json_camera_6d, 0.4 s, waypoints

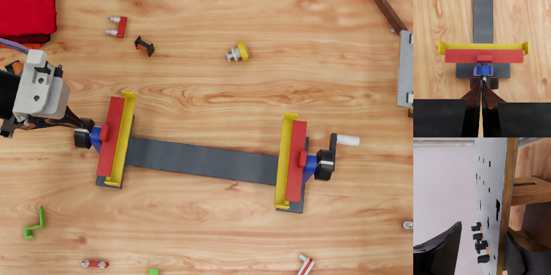R 442 -61 670, 51 -76 40, -3 45 89, 51. L -185 -22 627, 80 25 54, -14 96 -24, 0. Camera 755, 0 -24 -97
{"right": {"position": [0.442, -0.061, 0.670], "rotation": [0.860, 0.465, -0.210, -0.026, 0.452, 0.892], "gripper": 0.051}, "left": {"position": [-0.185, -0.022, 0.627], "rotation": [0.579, -0.115, -0.807, -0.141, 0.961, -0.238], "gripper": 0.000}}

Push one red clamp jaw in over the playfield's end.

{"right": {"position": [0.442, -0.061, 0.671], "rotation": [0.860, 0.466, -0.209, -0.031, 0.455, 0.890], "gripper": 0.000}, "left": {"position": [-0.185, -0.022, 0.627], "rotation": [0.579, -0.114, -0.807, -0.142, 0.961, -0.237], "gripper": 0.000}}
